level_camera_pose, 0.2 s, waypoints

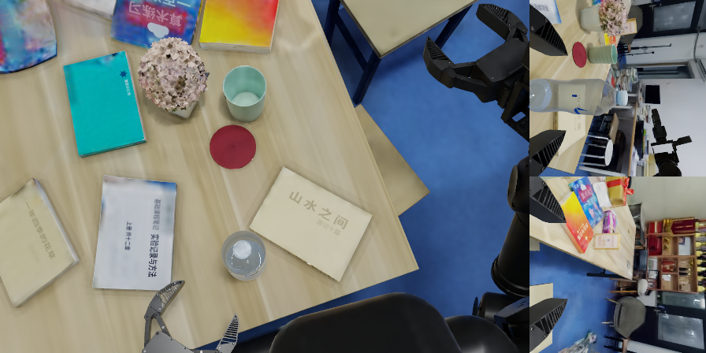R 278 750 424, -52 25 82, 84 -1 54, 94. L -80 882 23, 51 14 85, 85 0 -52, 94. Camera 1017, 0 97 23, 100 0 0
R570687356448525582584499554094 L480720256551514585585500448094

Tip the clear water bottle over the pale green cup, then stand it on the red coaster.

L482721255552514584585500448094
